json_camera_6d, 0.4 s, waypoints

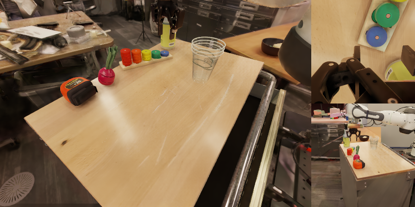R 40 -262 574, 1 72 69, -71 -48 51, 56. Camera 302, -1 -72 -69
{"arm": {"position": [0.040, -0.262, 0.574], "rotation": [-0.703, 0.496, -0.510, -0.711, -0.482, 0.511], "gripper": 0.056}}

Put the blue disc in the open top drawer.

{"arm": {"position": [0.038, -0.216, 0.623], "rotation": [-0.679, 0.511, -0.526, -0.734, -0.468, 0.493], "gripper": 0.056}}
